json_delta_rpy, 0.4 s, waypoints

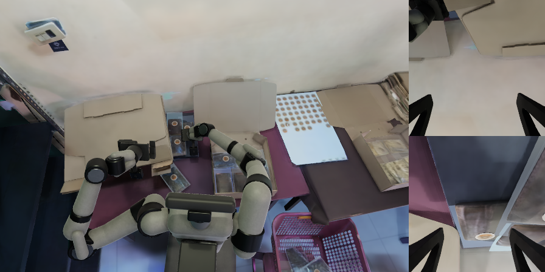R 527 96 75, 41 15 -90, -19 98 7, 69. L 281 252 415, 79 -3 -61, 0 100 -4, 89. Camera -181 -17 1263, 51 3 -86, 7 -100 1

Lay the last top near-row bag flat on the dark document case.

{"right": {"position": {"x": -45.7, "y": -27.0, "z": 25.0}, "rotation": {"roll": 0.6, "pitch": 7.4, "yaw": 2.0}, "grip": 0.78}, "left": {"grip": 1.00}}
